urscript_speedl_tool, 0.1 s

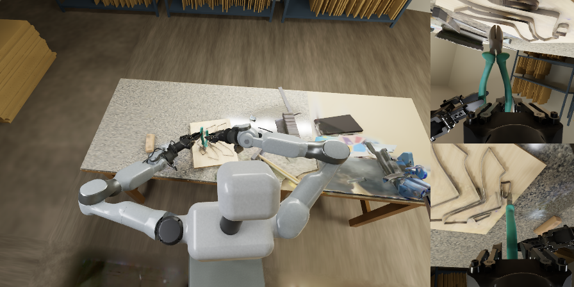R -61 1045 651, -62 65 44, -71 -23 -66, 34. L -104 1060 678, 79 4 61, -60 25 76, 15. Camera 1234, -2 87 50, 100 2 0

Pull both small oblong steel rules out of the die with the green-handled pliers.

speedl(in_tool([-0.002, 0.005, 0.000, 0.00, 0.00, 0.00]), a=5) # right
rq_move(255) # right
speedl(in_tool([0.001, 0.004, 0.000, 0.00, 0.00, 0.00]), a=5) # left
rq_move(255) # left
